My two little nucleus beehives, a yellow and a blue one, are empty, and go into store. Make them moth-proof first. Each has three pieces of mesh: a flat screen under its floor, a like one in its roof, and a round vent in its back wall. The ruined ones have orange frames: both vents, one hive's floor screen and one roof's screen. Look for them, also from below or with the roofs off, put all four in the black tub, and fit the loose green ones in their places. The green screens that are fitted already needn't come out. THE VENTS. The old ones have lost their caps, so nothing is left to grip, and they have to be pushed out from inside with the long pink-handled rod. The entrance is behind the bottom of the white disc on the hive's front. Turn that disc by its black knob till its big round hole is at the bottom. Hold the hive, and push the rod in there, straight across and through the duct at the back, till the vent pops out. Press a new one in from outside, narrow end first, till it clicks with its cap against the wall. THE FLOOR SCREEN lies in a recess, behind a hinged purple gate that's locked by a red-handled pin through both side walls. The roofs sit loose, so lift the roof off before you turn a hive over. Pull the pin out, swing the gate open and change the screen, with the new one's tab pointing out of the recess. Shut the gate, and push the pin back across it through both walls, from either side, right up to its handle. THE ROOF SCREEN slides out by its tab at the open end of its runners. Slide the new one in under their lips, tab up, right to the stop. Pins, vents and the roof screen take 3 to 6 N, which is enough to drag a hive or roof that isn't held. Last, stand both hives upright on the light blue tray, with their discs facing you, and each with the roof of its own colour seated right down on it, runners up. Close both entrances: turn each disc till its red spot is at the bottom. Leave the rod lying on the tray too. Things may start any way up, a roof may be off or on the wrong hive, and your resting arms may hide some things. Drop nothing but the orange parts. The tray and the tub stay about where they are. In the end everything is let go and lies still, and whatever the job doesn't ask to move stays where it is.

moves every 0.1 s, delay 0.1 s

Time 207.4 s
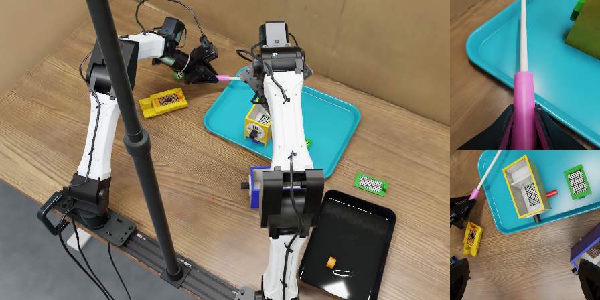C557 R521701415498589546561538430090 L491755482581558500507491401017

L472464522512501493490
L478464521512501493490
L477464521512501493490
L476467518511501493490
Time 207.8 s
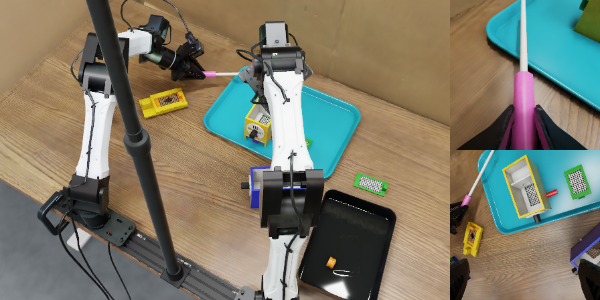C557 R521701415498589546561538430090 L480754486581558504511492401017

L470469519510500493490
L478469518510501493490
L477471518510501494490
L475474517510501494490
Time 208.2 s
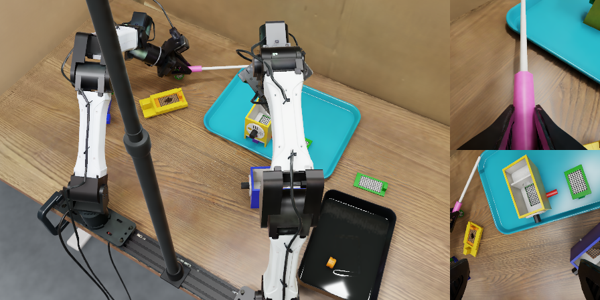C557 R521701415498589546561538430090 L470753490581558509516493401017

L469478518509500494490
L476481517509500494490
L475483517508500495490
L475484516508500495490
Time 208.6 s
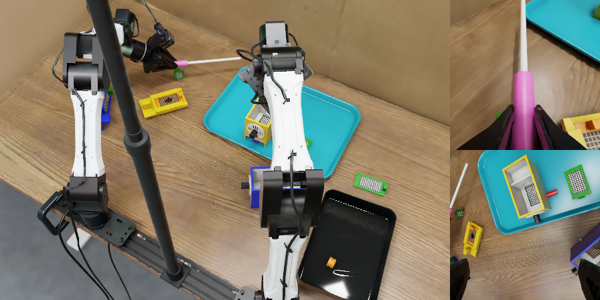C557 R521701415498589546561538430090 L458752494581558514521494402017

L469483518508499495490
L476482516508499495490
L474482516509499495490
L473483515508498495490
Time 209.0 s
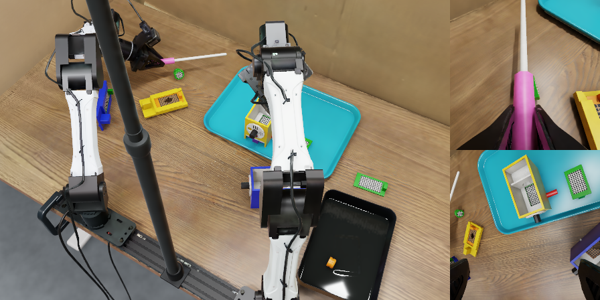C557 R521701415498589546561538430090 L448752497580558518526494403017

L467484517508497495490
L474484514508499496490
L474484515508497496490
L473484517509496496490
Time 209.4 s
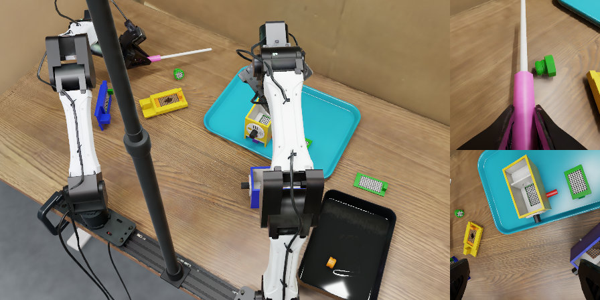C557 R521701415498589546561538430090 L437753500578557523532494405017

L467485519509494496490
L474485517508495496490
L480493510506497496490
L487498506505498496490
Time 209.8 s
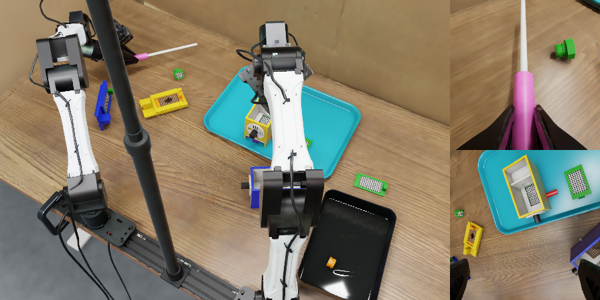C557 R521701415498589546561538430090 L426754503576557531540497408017

L490502503504499496490
L490505499502499496490
L494502499502500496490
L497502501503500496490
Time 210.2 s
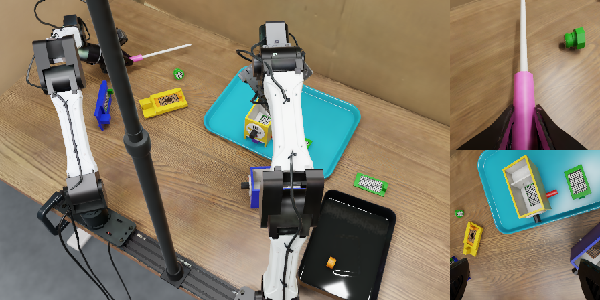C557 R521701415498589546561538430090 L422757503575557533542497409017

L499501502504501496490
L500501502504501496490
L499502501504501496490
L499500501504501496490
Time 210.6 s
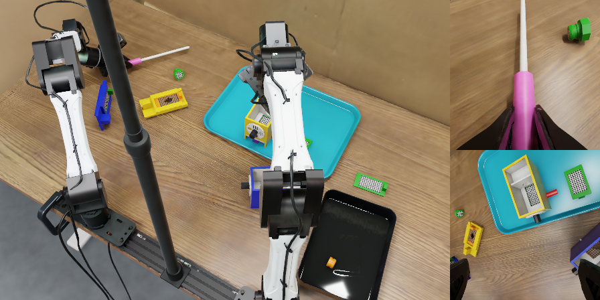C557 R521701415498589546561538430090 L421760503575557534543498410017

L500499502503501496490
L501499502503501496490
L502498503504502496490
L502495502504502496490
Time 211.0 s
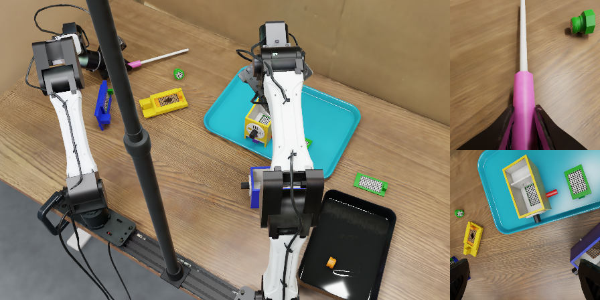C557 R521701415498589546561538430090 L421763503575557535544497410017

L502493502504502496490
L502490503504502497490
L502490503504502497490
L502490503504501497490
L502490503504501497490
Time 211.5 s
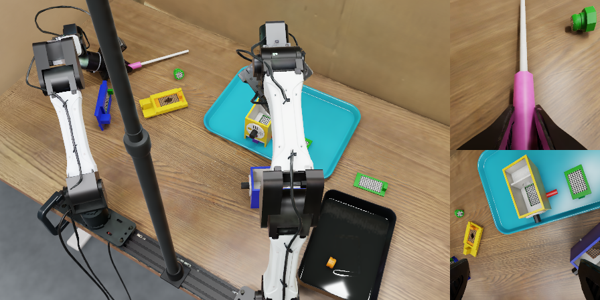C557 R521701415498589546561538430090 L421763503575556534543497410017

L501492502504501497490
L501494501502501498490
L500496500
L500497500
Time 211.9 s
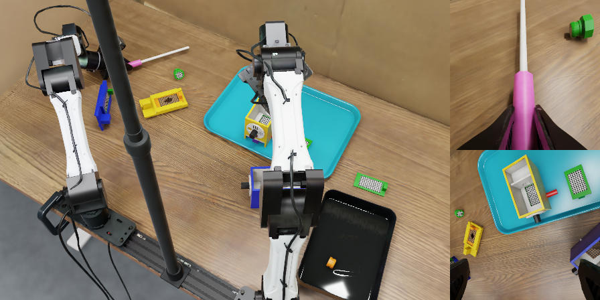C557 R521701415498589546561538430090 L421762503577553535543498410017

L500498501
L500498501
L500498501
L500498501
hold
L500498501
L500498501
L500498501
L500498501
L500498501
L500498501
L500498501
L500498501
L500498501
L500498501
R496510494497501498500 L501495505503501502490
R493519489494502496500 L502491509505503503490
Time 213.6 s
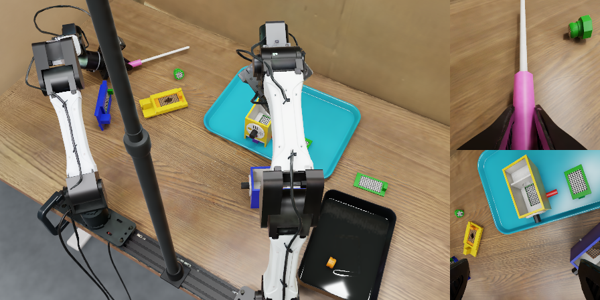C557 R521701415498589546561538430090 L421762503577553535542498409017

R496523483492507495500 L502496509504503503490
R497518480493510495500 L502504506503502503490
R501516476493516495500 L502516502
R504514471493520494500 L501521502
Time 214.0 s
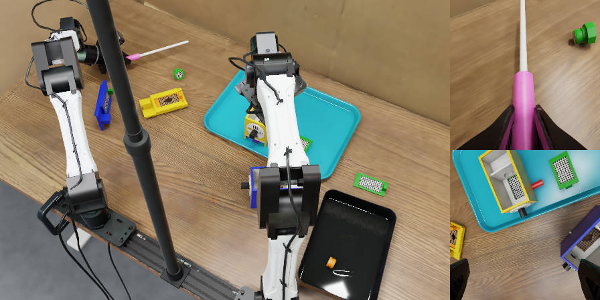C557 R520711409505594534556526421090 L420758506576553537541504409017

R505512469494522494500 L503527496497500500490
R505511469495523494500 L504533490494500500490
R506512469495523493500 L505530488493500499490
R506513469495523493500 L505527489493500499490
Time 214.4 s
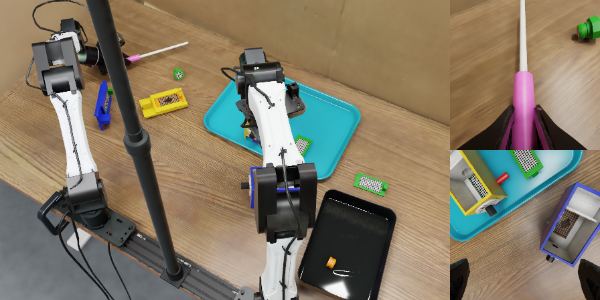C557 R520718401514596522542515411090 L420760506576554537541505409017

R504519470493523494500 L505524491494501499519
R502522471492522495500 L505523492494501499519
R501515480495517496500 L505523492495500499515
R501517482495515496500 L504521494495500499500
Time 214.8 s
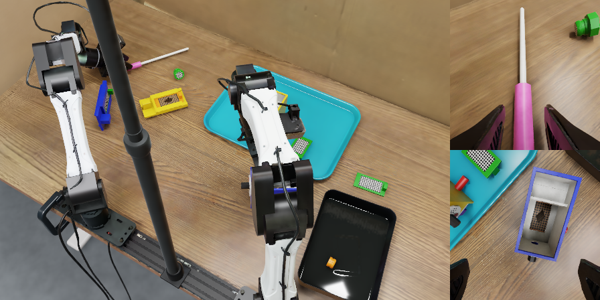C557 R521725392522597509523504403090 L420762505576554536541504409035

R502519483495513496500 L504518494496500499500
R502518484494510496500 L504513495496500500500
R505516490497508497500 L503507496
R507515495498507497500 L502502499
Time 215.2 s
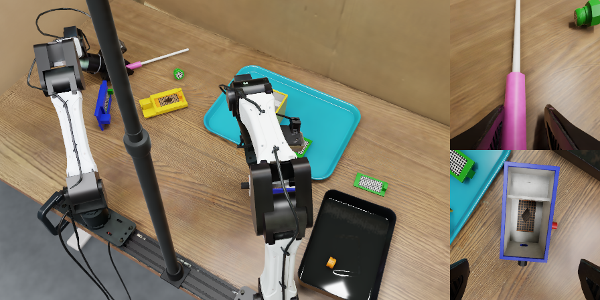C557 R521730388524597501510498401090 L421766504576555535541500409035

R509515497499506497500 L503500499
R509513500500505497500 L502500500
R510512499500505497500
R509509499499504497500
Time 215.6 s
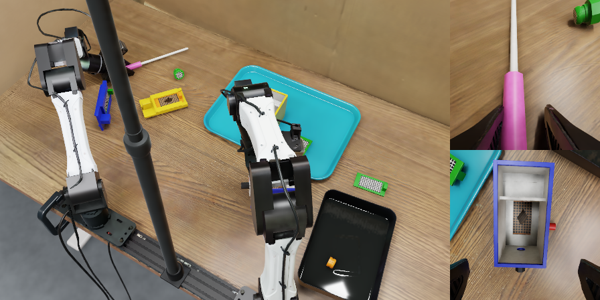C557 R522733387524597500507498400090 L421767504576555534541500409035

R509509501500503497500
R509509503501502498500
R509509502
R508507500
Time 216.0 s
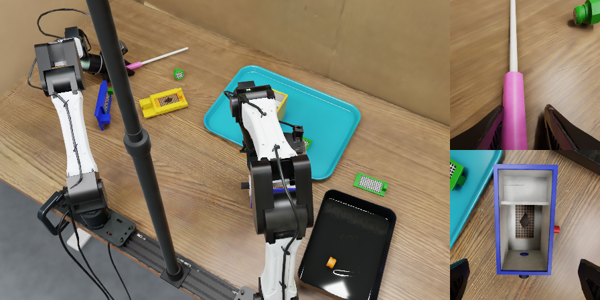C557 R523735388524597501504500400090 L421767504576555534541500409035

R507506499
R506505499
R506505499498500497500
R505504499
